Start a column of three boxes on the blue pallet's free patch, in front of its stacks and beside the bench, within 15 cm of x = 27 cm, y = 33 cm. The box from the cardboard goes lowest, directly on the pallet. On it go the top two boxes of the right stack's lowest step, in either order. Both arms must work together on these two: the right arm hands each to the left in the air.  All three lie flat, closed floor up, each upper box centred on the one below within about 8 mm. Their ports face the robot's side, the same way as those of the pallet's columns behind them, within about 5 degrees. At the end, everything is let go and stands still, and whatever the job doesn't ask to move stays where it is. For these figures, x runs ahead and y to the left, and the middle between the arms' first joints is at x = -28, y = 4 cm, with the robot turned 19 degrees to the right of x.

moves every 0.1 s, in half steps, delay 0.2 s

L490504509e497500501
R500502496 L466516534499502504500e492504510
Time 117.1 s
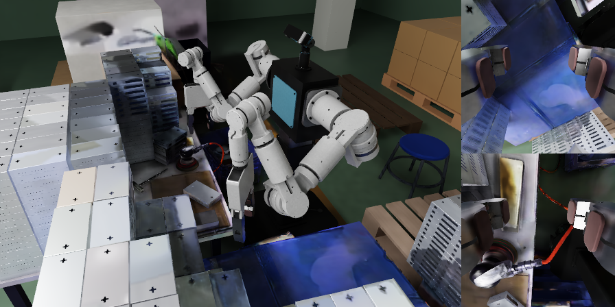C535 R454752678500600500595501532101e489705645 L512725465507600506534492594102e547682449

R500504496 L436532568499504508500e485508518
L412546600500506513500e478508524
L399560629499510515500e474510531
L399570652500514517500e471512538
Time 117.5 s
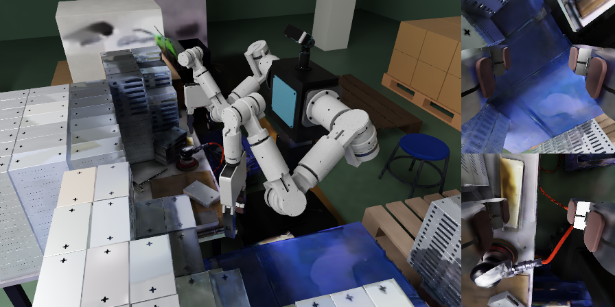C535 R454751678499600500595501532101e489705645 L501729475501600505536495593102e545683451

L406574672503520520500e472514541
L422576689506524519500e471514543
L444574691506524517500e473512545
L470566685507524515500e475512544
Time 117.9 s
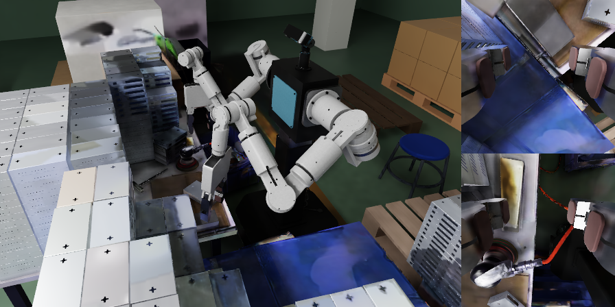C535 R454752678499600499595501532101e489705645 L478744510487599507547500588102e540685458

L489554662510522512500e482512538
L503540625510518508500e488510527
L507524573505510504500e491506518
L505508527e495502509
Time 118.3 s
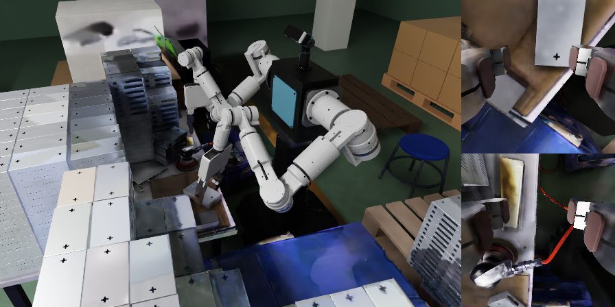C535 R454752678499600499595501532101e489705645 L472757547478596517561500579102e535687466

L500502504
hold
hold
hold
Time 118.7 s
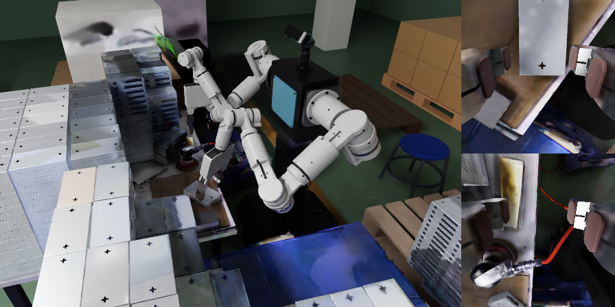C535 R454752678499600499595501532101e489705645 L472759553477596519564500577102e534689468

L502506505e500508506
L507520511e503524514
L510524514e505528517
L505512508e501514509
L501504503
hold
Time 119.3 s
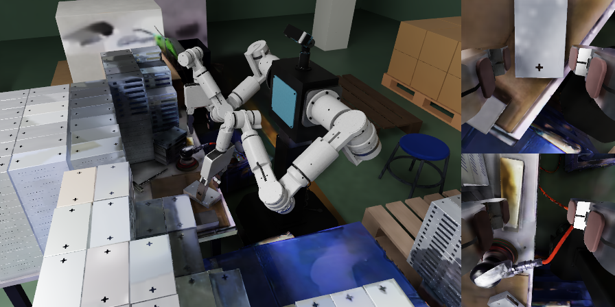C535 R454752678499600499595501532101e489705645 L473762555477595519564500577102e535692470

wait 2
L502510501
L504522501500498500500
L501520503e510548529
L496512505e507554543
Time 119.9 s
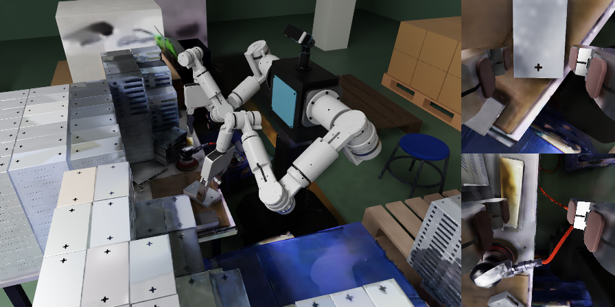C535 R454752678499600499595501532101e489705645 L473764555477595519563500577102e535694471

L495506513
L495506513
L491506507e505534538
L491506507e507544550
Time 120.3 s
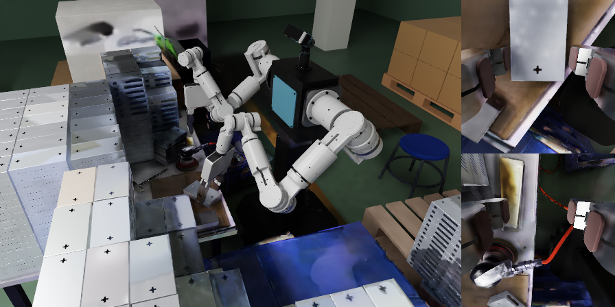C535 R454752678499600499595501532101e489705645 L473766556477596519563500578102e537701476

L496508516
L494506511
L491506507e505524534
L492506505e506530541
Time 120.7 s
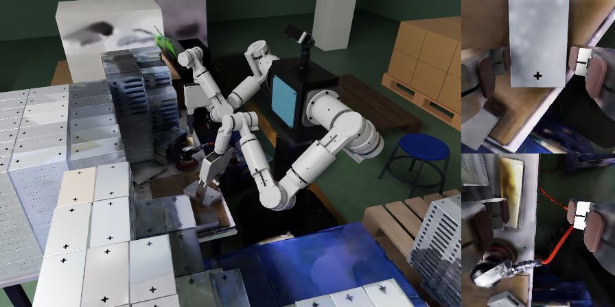C535 R454752678499600499595501532101e489705645 L471767558477595519563500578102e537707483

L500504511
L500500504
L500500500500500500473
L500502500500500500473
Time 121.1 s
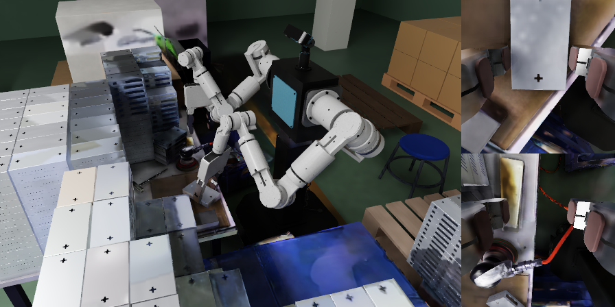C535 R454752678499600499595501532101e489705645 L468767559476595519563500578102e538710488

L502502501500500500495
hold
hold
hold
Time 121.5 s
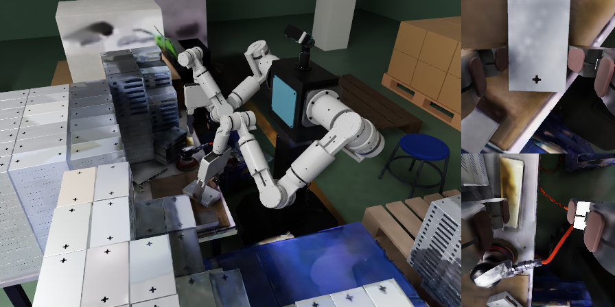C535 R454752678499600499595501532101e489705645 L469768559477595519563500578084e538710488

L500492500
L500486500
L500476500
L500468500e490494522
L498446499e481482527
L499428504
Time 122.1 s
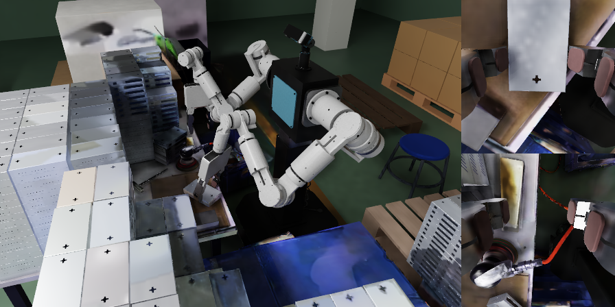C535 R454752678499600499595501532101e489705645 L470766559478596518563500578084e537708489

L495416502
L497418501
L497432503
L497446503e478450490
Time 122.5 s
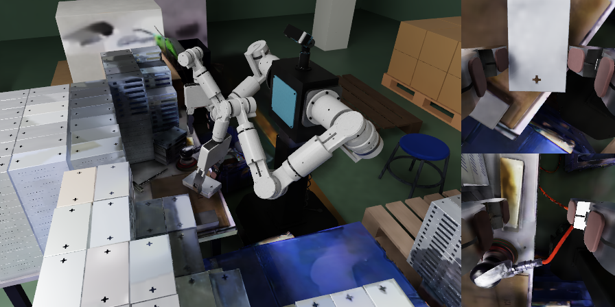C535 R454752678499600499595501532101e489705645 L470751559478596518563500578084e532702493

L498472499e487466484
L498492495
hold
hold
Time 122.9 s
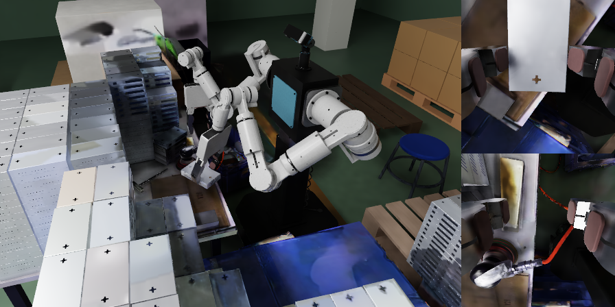C535 R454752678499600499595501532101e489705645 L469740560476595519563500577084e528694492

hold
L505504493499500497500e501500496
L520516473501502492500e507506481
L541530447504504482500e519518460
L560538424506506477500e530524443
L579538412512510474500e540528427
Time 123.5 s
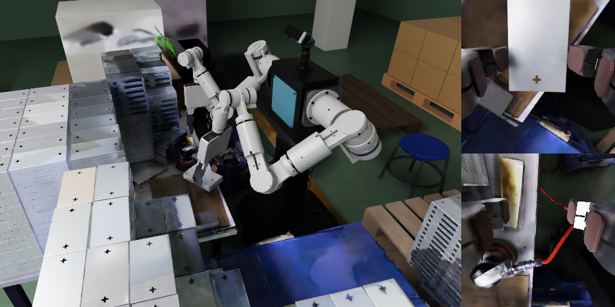C535 R454752678499600499595501532101e489705645 L473743556482596520564497576084e530695489

L594534401517510472500e553532415
L605522394521512472500e561528410
L612506394524514477500e571524407
L618490394528514483500e582520405
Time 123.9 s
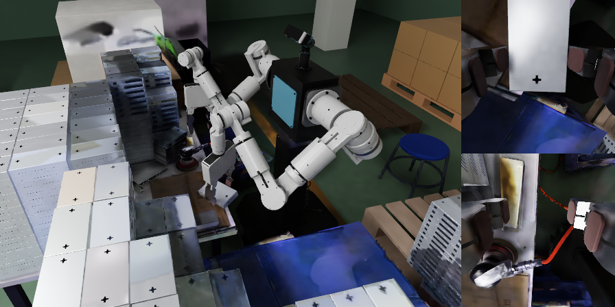C535 R454752678499600499595501532101e489705645 L491750536503595530568476569084e539701473

L617474398530514488500e590514407
L609462406530514494500e591506416
L603454412529514502500e590500424
L596448418527514508500e590494431
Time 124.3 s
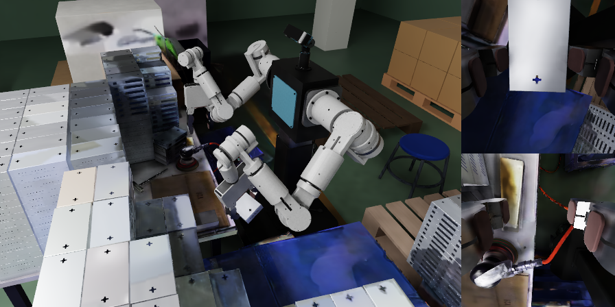C535 R454752678499600499595501532101e489705645 L517747515520586548572454552084e556705454

L583448426522512510500e582486441
L572452439517512513500e569484451
L560458452513510511500e558486464
L545468465509506510500e543488475
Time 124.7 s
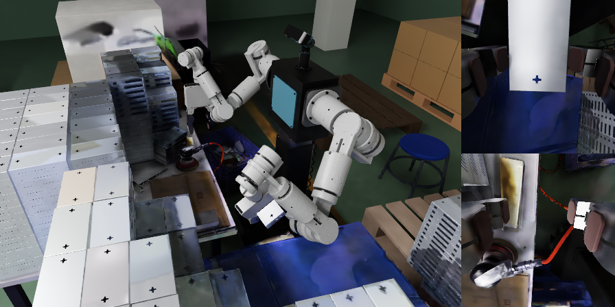C535 R454752678499600499595501532101e489705645 L537736499521576561580451533084e574703440

L525482479504504506500e526494486
L509496493e508498495
hold
hold
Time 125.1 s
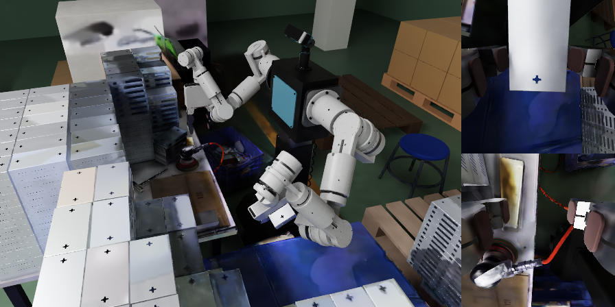C535 R454752678499600499595501532101e489705645 L545730493520574564585454527084e582701435

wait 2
L496502499e500502500
L484512496500500506500e498508506
L469524493498500512500e496518511
L457536490497500514500e491524518
L448546485498498516500e491530524
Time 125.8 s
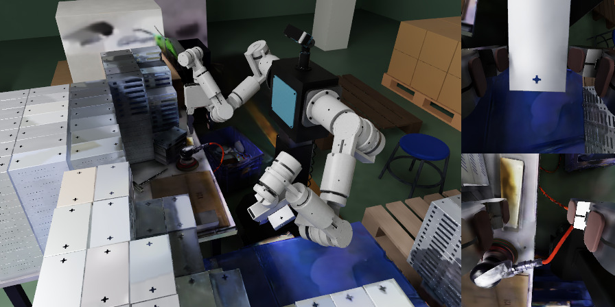C535 R454752678499600499595501532101e489705645 L543732492518575564586456527084e582702436

L441554480497498520500e491536531
L435560474494500521500e488538534
L435566469490500522500e485540539
L438570466490500522500e488544545
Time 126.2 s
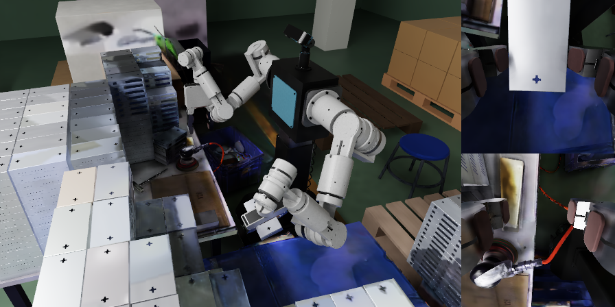C535 R454752678499600499595501532101e489705645 L531743487507579561591470528084e580709442

L444574462488500521500e491544548
L454578457487500519500e492544550
L465580457486502516500e491544554
L476580455485500512500e493540555
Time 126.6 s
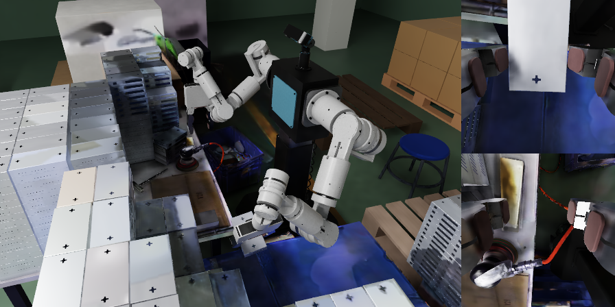C535 R454752678499600499595501532101e489705645 L518758478494584554595488529084e577718451

L489578455486502510500e495538554
L501574458485502507500e497536554
L512572462486502503500e498532552
L520566469487504500500e499528549
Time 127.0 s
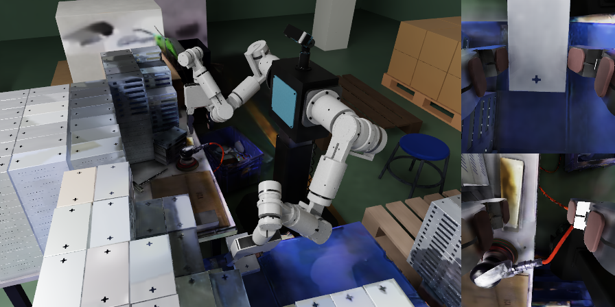C535 R454752678499600499595501532101e489705645 L513775468486589543596501528084e576726462

L527558474490504498500e499524544
L527548480492504499500e500520540
L525538484492502497500e503516533
L520526492494502498500e502512524
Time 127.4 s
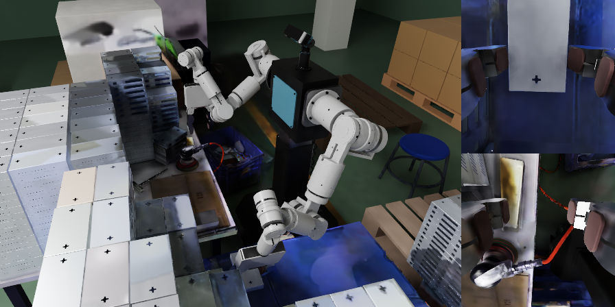C535 R454752678499600499595501532101e489705645 L518788460487593535597505525084e575732472

L512516496e501508515
L504506500e502504507
hold
hold
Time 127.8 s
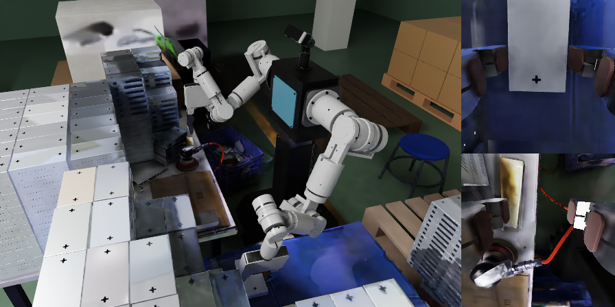C535 R454752678499600499595501532101e489705645 L521794458488594532597504523084e575734477

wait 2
L500502500498500499500
L500504500
L500506500496500499500
L500506500
L499504502496500499500e489502519
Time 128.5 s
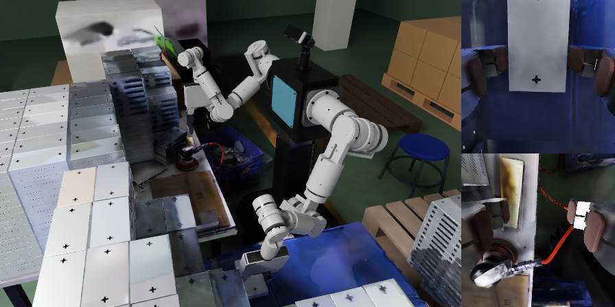C535 R454752678499600499595501532101e489705645 L522794458488594531597504524084e576735477

L500504500e485502522
L497504503497500501500
L499504504
L501504503496500499500
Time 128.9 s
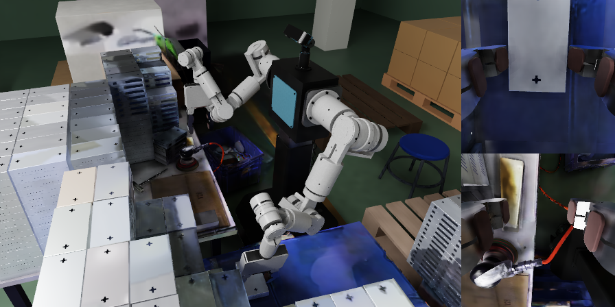C535 R454752678499600499595501532101e489705645 L522796458490595529597503524084e574735480

L500504500e488500515
L500504500e486498516
L499506504
L497504501
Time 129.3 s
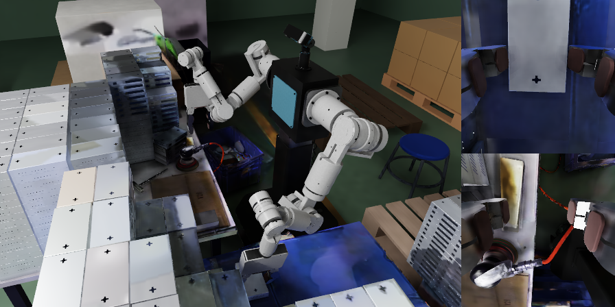C535 R454752678499600499595501532101e489705645 L522796458490596526597504523084e574736482

L502504501
L502504501
L500504500e486496514
L500504500e484496515
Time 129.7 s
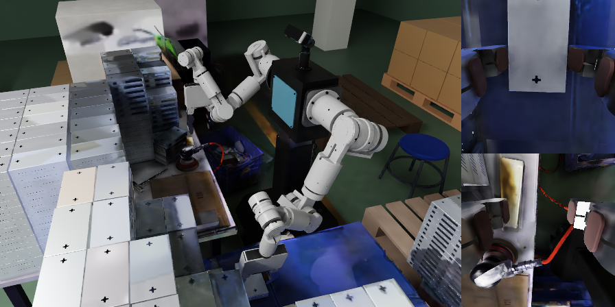C535 R454752678499600499595501532101e489705645 L522797458489596527597504523084e573736484

L497504503
hold
L500502500
L500504500
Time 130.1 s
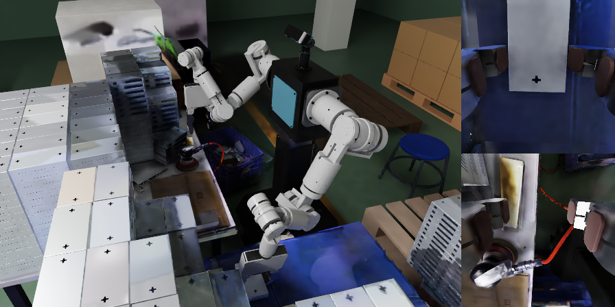C535 R454752678499600499595501532101e489705645 L522798458490596527597504523084e571736486

Le486496514
L500504500e484496515
L500500500
L500500500
hold
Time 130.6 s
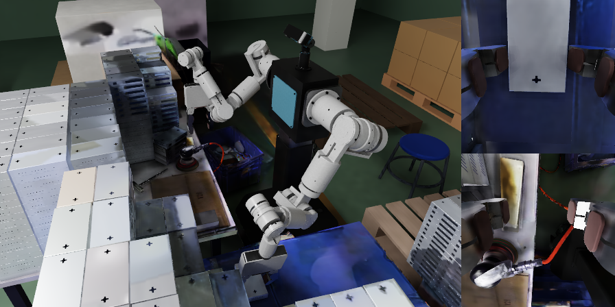C535 R454752678499600499595501532101e489705645 L521798458489596526597504523084e570735487

L500498500
L500496500
hold
L500500500500500500529
L500500500500500500529
L500500500500500500511
hold
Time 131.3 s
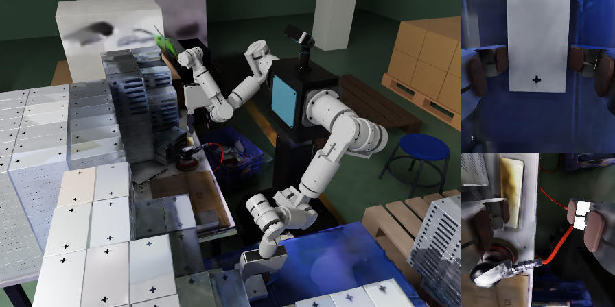C535 R454752678499600499595501532101e489705645 L521798458489596526597505523095e570735487

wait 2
L500492500
L500486500
L498476499506500502500
L498466499514500503500
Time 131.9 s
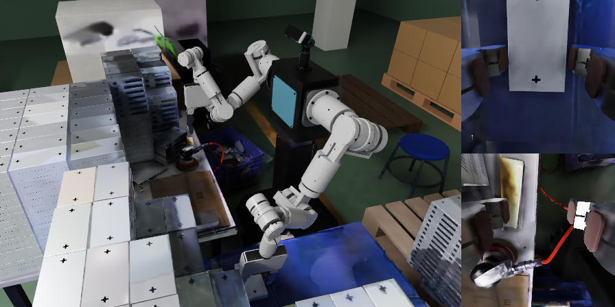C535 R454752678499600499595501532101e489705645 L522798458490596527597504523101e569734487

L498456495521500506500e467464462
L498448495525500507500e467458451
L495468496515498506500
L498490495
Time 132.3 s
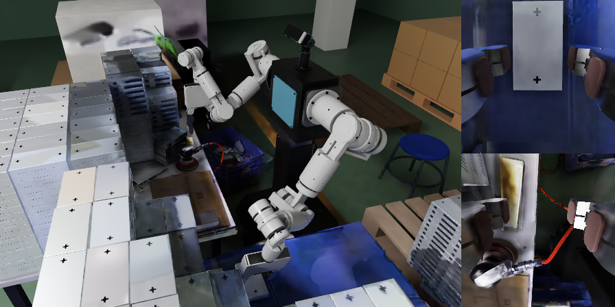C535 R454752678499600499595501532101e489705645 L522790459487591539597504523101e565730482

hold
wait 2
R497476497506490502500e496488492
R488422491519472507500e493462474
R485382488527462512500e492442463
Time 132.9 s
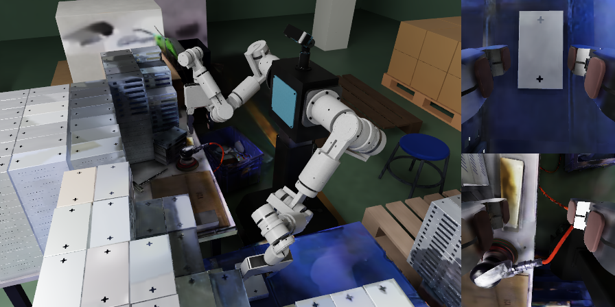C535 R454751678499600500594501534101e489704644 L521787458485590542597505525101e563727478

R487398489522470510500e494450470
R492454497509488505500e496476488
R496490499
hold
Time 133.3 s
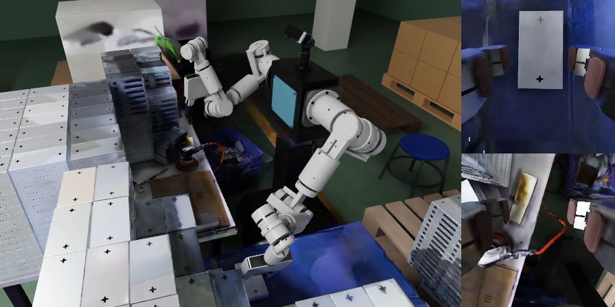C535 R452732676491599515585499553101e488696639 L521787458485590542597505525101e563727478

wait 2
R498500499499502502500e502502501
R489502496499506504500e502502501
R477504492495512507500e502504501
R469504486493516512500e504504501
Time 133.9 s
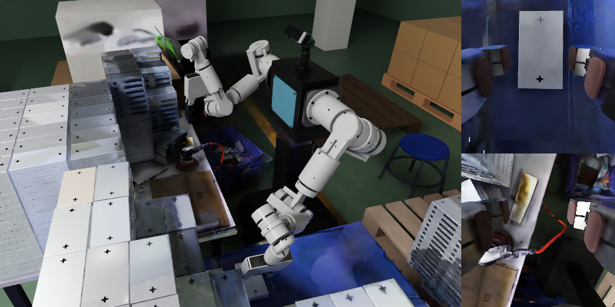C535 R452732676491599514585500553101e488696638 L521787458485590542597505525101e563727478

R461504484490520515500e504508500
R454502479487522517500e504506501
R448500472485526518500e504508501
R445500469482528519500e506510502
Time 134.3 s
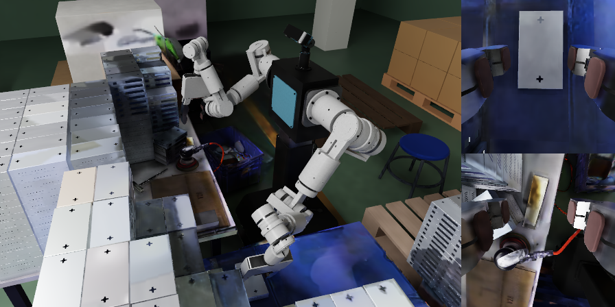C535 R444732673483598510591511540101e489697639 L521787458485590542597505525101e563727478

R445496465480530520500e506510502
R444490460478530520500e506510502
R444488460476528519500e504508501
R447484459475528516500e506508502
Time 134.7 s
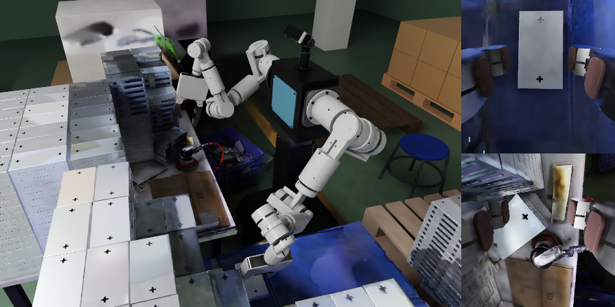C535 R432732666470595501594529516101e490699639 L521787458485590542597505525101e563727478

R452482457474526514500e504506501
R457480456474524514500e504508501
R463480461475522510500e506508502
R470480465478518509500e504506501
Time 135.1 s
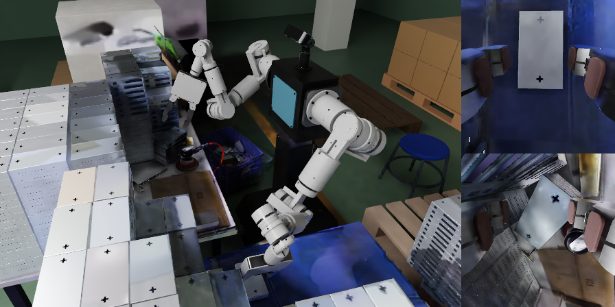C535 R421728656458590490591541489101e491700639 L521787458485590542597505525101e563727478

R476482472482514508500e504506501
R484488481488510504500e504504501
R492492488493506502500e500502500
R498496495e502502501
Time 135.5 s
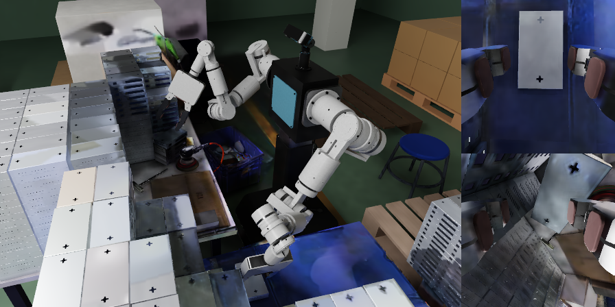C535 R414724649451585483585544471101e492702639 L521787458485590542597505525101e563727478

hold
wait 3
R501504498499502497500e499500502
R503510491499508491500e494498504
R507518488500514483500e487494506
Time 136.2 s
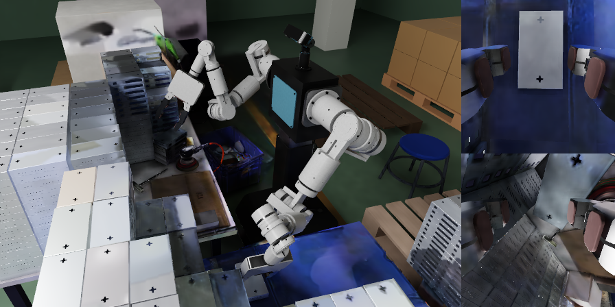C535 R414724648450585482585543469101e491702640 L521787458485590542597505525101e563727478

R511524487501518479500e482492508
R514528490503524475500e479492511
R518528498505526474500e477488511
R519526505506526477500e479488509
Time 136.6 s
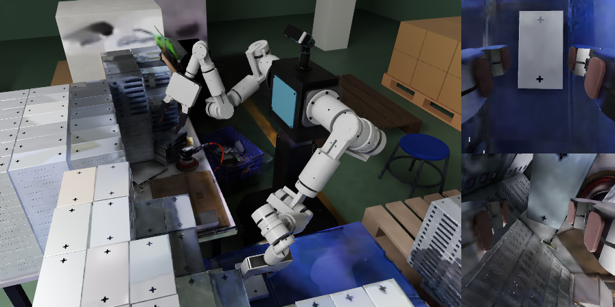C535 R415728646460591487585532457101e489701641 L521787458485590542597505525101e563727478

R517520506506522483500e484492509
R509510503503512491500e490496505
R504504501501504496500e495498502
hold
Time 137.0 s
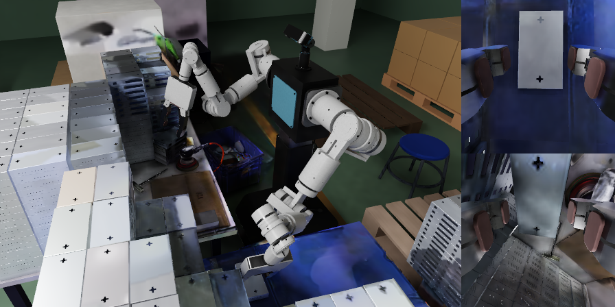C535 R419733646472596496580521444101e485699643 L521787458485590542597505525101e563727478

hold
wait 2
R499512502501498496500
R499522504503498492500
R500518504502498494500
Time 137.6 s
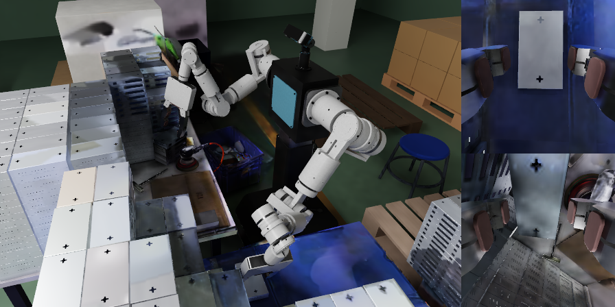C535 R419734646474596497580520443101e484699643 L521787458485590542597505525101e563727478

R499516504
R497518503
R497514503501500498500
R499512502
